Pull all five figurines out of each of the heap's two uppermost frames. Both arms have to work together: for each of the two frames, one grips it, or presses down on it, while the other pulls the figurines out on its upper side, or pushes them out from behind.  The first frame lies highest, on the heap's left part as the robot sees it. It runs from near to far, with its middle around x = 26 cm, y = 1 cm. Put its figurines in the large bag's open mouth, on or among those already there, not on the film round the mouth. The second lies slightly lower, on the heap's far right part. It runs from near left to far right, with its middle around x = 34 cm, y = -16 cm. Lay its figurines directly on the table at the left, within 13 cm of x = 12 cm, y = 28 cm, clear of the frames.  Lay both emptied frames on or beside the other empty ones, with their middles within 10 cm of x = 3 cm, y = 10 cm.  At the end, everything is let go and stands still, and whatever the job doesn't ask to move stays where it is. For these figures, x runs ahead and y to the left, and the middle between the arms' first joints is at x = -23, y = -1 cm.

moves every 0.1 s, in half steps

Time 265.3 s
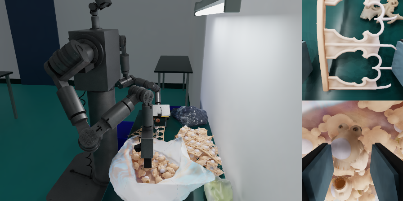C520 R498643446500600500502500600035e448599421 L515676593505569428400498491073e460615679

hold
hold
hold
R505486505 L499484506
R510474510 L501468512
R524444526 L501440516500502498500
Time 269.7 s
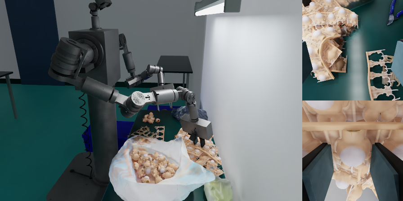C520 R563655505525595519430504571035e486582470 L522634571508567426404525513073e478611668

R500500500500500500466
R500500500500500500466
R500500500500500500481
R500500500500500500481
R500500500500500500481
R500494498
R501488496
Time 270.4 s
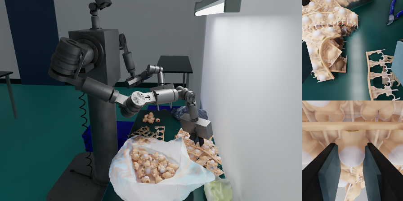C520 R563654506525595520429504571021e486582470 L522634571508567426404525513073e478611668

R502478491
R502470489
R501458494500496500490
R498452498500494500490
R484442501500478498490
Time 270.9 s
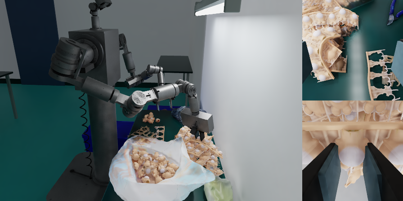C520 R562644504524595521426504567021e487580465 L522634571508567426404525513073e478611668

R470436502500464500490
R464444504502456500490
R461452508502454500490
R458470513500452500490
R457484519500452498490 Le508494509
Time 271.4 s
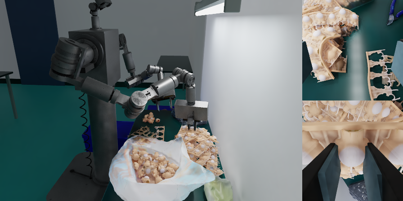C520 R552632507513595529405504530021e488579459 L521634571508567426404525513073e478611668

R454492522500452500490e495510505 Le508494509
R452496523500450500490e497510513
R451498529502450500490
R453498527500450500490
R453498529500450500490
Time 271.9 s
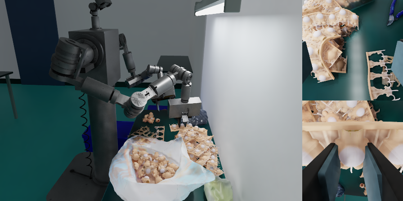C520 R539631513498595532402504483021e487580461 L522634571508567426404525513073e479611669

R452498533500450500490
R453500537500450500490
R453500539498450500490
R452500543498450498490e499500543
R453502547500450498490e498500547
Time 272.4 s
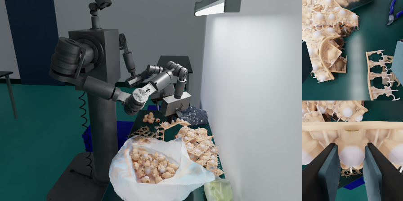C520 R526631524485595526421504439021e488578469 L521634571508567426404525513073e479610669

R453502547500452500490
R456502544498454500490
R461502539498460500490 Le508494509
R466502534500466500490 Le508494510
R473502526500472500490 L501508494
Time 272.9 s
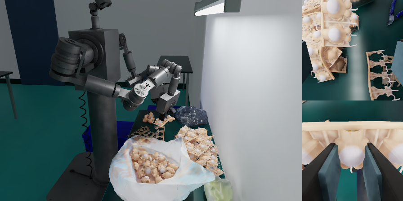C520 R517632533477595519447504416021e488577479 L522634571508567426404526513073e480610670

R480502521498478500490 L501514484502498502500
R487500515500486498490 L500514482
R492500510500492498490 L501512484
R495500503 L500508492
hold
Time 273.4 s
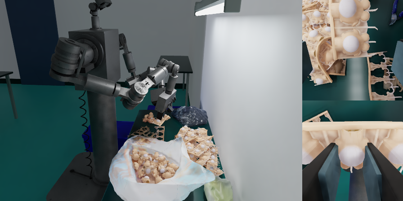C520 R513632537475596515457503410021e488576482 L522637568508568427404524512073e479611667

hold
hold
L502510489
L502518479500500498500
L503532467497502497500
L503542456
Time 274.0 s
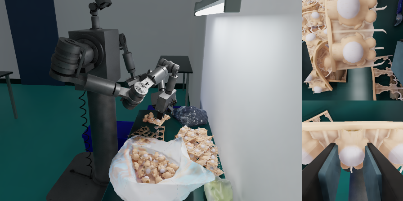C520 R513632537475596515457503410021e488576482 L523642562509567427404526512073e479611664

L501534467
L501518477
L500508490
Le492504493
Le493504495
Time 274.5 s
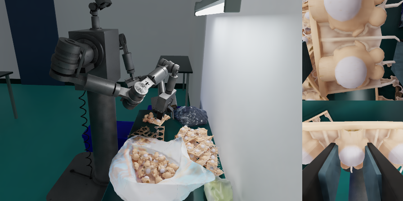C520 R513632537475596515457503410021e488576482 L523646558509567426404526512073e478612659

hold
hold
hold
L502500500500500498460
L500500500500500498460
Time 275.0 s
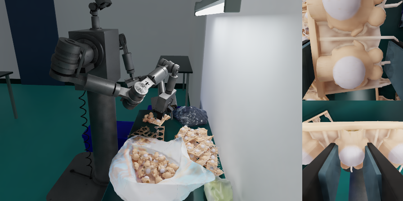C520 R513632537475596515457503410021e488576482 L523646558509567426404527512059e477613659

L500500500500500500460
L500500500500500500460
L500500500500500500460
L500500500500500500460
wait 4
R500500500500500502514
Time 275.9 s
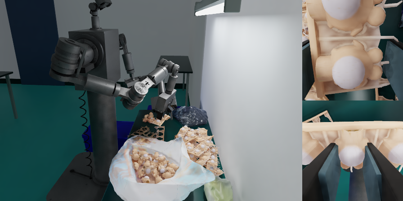C520 R513632537475596515457503410023e488576482 L523646558509567426404527512057e477613659

R502500500500500500512
R502500500500500500507
hold
hold
hold
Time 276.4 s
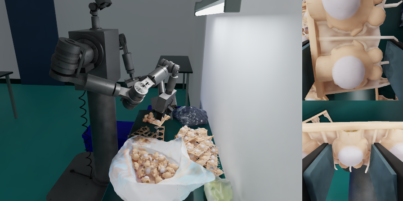C520 R513632536475596515457503410033e488575482 L523646558509567427404527512057e477613659

R504488499
R505478497
R511462494
R515448493
R513458495
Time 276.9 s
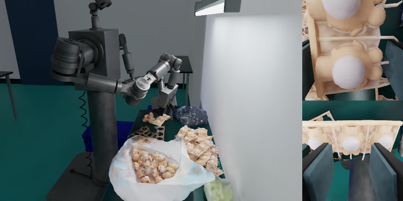C520 R516624535475596515458503410033e490571482 L523646558509567427404527512057e477613659

R507474496
R503490497
R502498500
hold
hold
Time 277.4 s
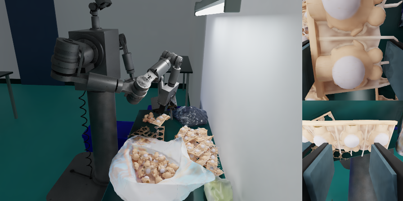C520 R516622535475596515457503410033e491570481 L523646558509567427404527512057e477613660

R498498500505508503540 L500498510497500507490
R498498500508516507540 L500494518494498511490
R495498497517536513530 L505490532492498520490
R493494497525552519510 L502486538489498527490
R492496493529560522500 L507490533494498518490
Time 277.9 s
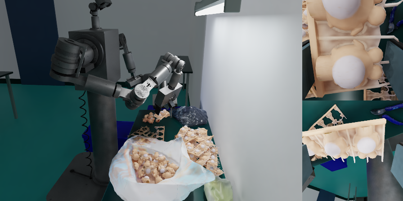C520 R515620535473589537431509428076e488578472 L523644564499562422401512510057e479611665

R493494495531564522500 L505494522496498511490
R492494493531564522500 L502498510497498505490
R492496493532564524500
R492496493532566524500
R492498493532564524500
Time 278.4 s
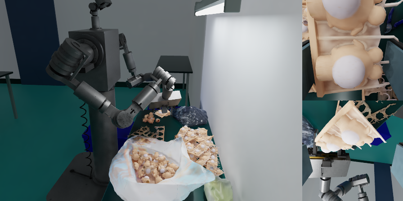C520 R513618535491567573401504484076e470599458 L523643566498561421401509509057e480610667

R490498494532564524500
R490496494530564524500
R490496494529560522500
R490498494529556520500
R495512503522542518500
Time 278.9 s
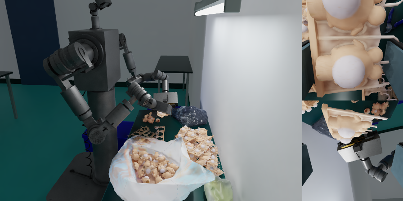C520 R512617533525547585409482537076e443616459 L523643566498561421401509509057e480610667

R497524513515532513500
R503542522510518508500
R507556531505506503500
R507546523
R501530516e497500495
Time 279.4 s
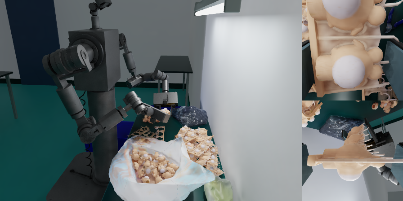C520 R514626538533543584415475546076e432619466 L523643566498561421401509509057e480610667

R502514508e501500487
R500506500
hold
hold
R500502500500500500460
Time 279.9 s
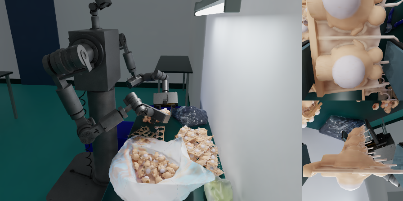C520 R514628539533543584415476546069e432619465 L523643566498561421401509509057e480610667

R500500500500500500460
R500500500500500500460
R500500500500500500460
R500500500500500500460
R500500500500500500460
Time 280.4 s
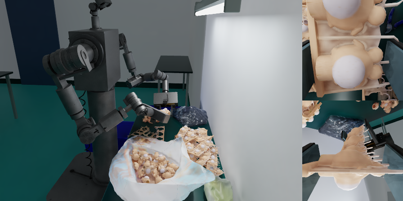C520 R514627539533543584415475546056e432619465 L524643566498561421401508509057e480610667

hold
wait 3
L500500500500502500515
L500500500500500500515
L500498500500500502511
hold
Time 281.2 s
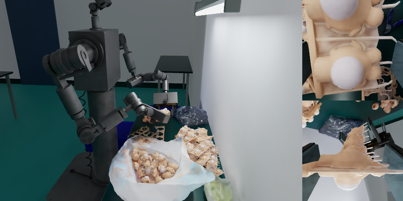C520 R514627539533543584415475546056e432619465 L523643566497561421401509510071e480610667

hold
hold
L500490510
L501482522
L503466544500496502500
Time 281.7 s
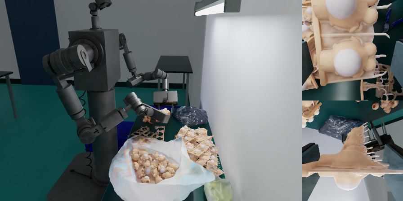C520 R514627539533543584415475546056e432619465 L523640570497561421401508509071e480609669

L502454559502492508500
L504462546504480520500
L502472530506468529500
L501480514506458540500
L499486506506452548500
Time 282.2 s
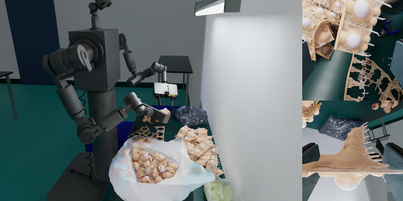C520 R514627539533543584415475546056e432619465 L524632579502565424404481481071e480609674

L498486502507450550500
L498486502509450549500
L498486500509452549500
L500486500507452550500
L500484502506450548500
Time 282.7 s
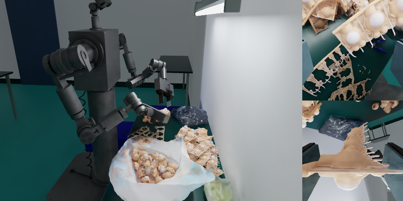C520 R514627539533543584415475546056e432619465 L523630580503572431442445440071e479611664

L498484502508450547500
L500490498507458541500
L501494496506466536500
L499512484503476524500e495504458
L500526471501484514500e486508462
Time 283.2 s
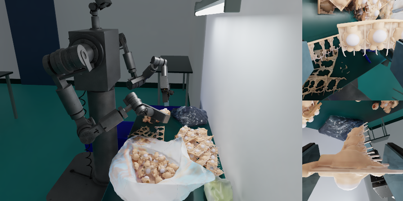C520 R514627539533543584415475546056e432619465 L524630579502577436484437424071e480611654

L496528472500492510500
L498520480
L500510492
hold
hold
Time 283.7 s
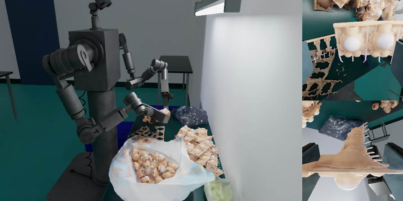C520 R514627539533543584415475546056e432619465 L524633575501577436488437424071e479612651

hold
L500500500500500500463
L500500500500500500463
L498500498500500500478
L500500498500500500495
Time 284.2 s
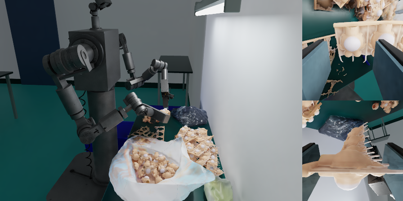C520 R514627539533543584415475546056e432619465 L524633575501577436488437423038e479612651

hold
hold
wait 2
L499510494
L499518486500500498500
L499530478
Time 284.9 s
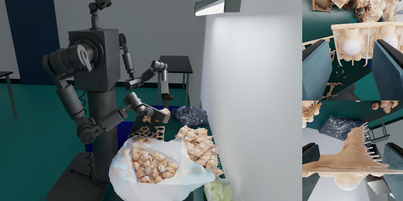C520 R514627539533543584415475546056e432619465 L524636573502577436488437424036e478612650

L498538470
L497530476
L497518486e502500510
L501508494e505498515
hold
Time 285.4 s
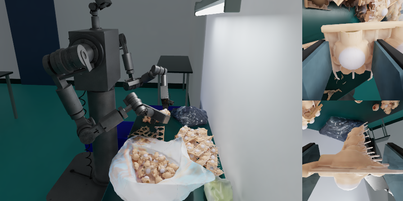C520 R514628539533543584415475546056e432619465 L523642569502577436488437424036e476613650

hold
hold
hold
L500500500498500498465
L500500500498500498465
L498500500500500500479
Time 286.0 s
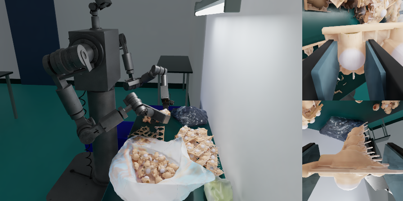C520 R514628538533543584415476547056e432619465 L524641569502576436487436424022e477613650

L500500500500500500479
L500500500500500500479
L501488512
L498474521
L505472544510500500490
L514476565520500500490
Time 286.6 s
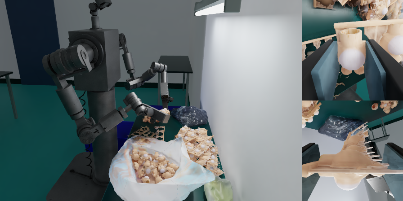C520 R514628539533543584415475546056e432619465 L523637576501580440488440421022e480611652

Re505498485 L529514580541500499490
Re506498482 L541552587559500499490
R493510504502500502490 L548566590567500500490
R486514511506500501490 L548572592570500501490
R484516510506500501490 L536590570549500502490
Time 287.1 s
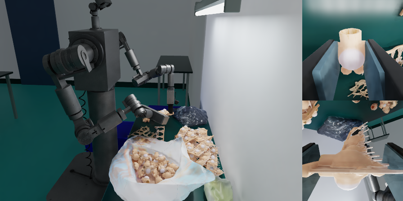C520 R512630540533541585415474546056e430619463 L535653599501599489489489401021e493602651

R488514509505500503490 L522604546529500500490
R493506506 L506600529515500501490
L499586515
L497558507
L497536503
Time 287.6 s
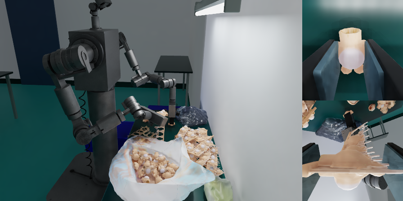C520 R511631541533540586415473545056e429620464 L537674604501600499490499401021e492603650

Re501498484 L500516500
Re501498485 L500504500
hold
hold
hold
hold
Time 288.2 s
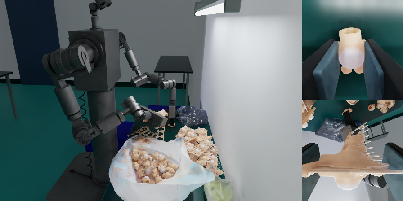C520 R511631541532540586415472545056e429619462 L537675604500600499490499401020e491603649

L498500500500500500516
L500500500500500500516
L500500500500500500510
hold
hold
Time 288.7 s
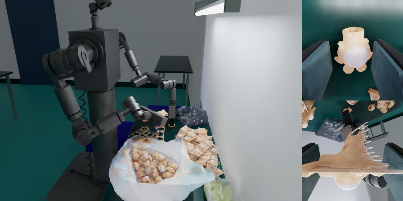C520 R511631541532540586415472545056e429619462 L537675604500600499490499401036e492603649

hold
L500482500
L500464500
L501424496
L501390494
L499376478491502498500
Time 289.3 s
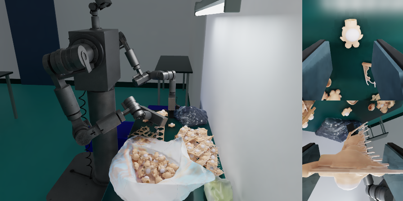C520 R511631541532540586415472545056e429619462 L535657603500600499489499401036e494601649

L496374464484502499500
L484390434464506502500
L474406407446508504500
L466424401438508505500
L465432397436508506500
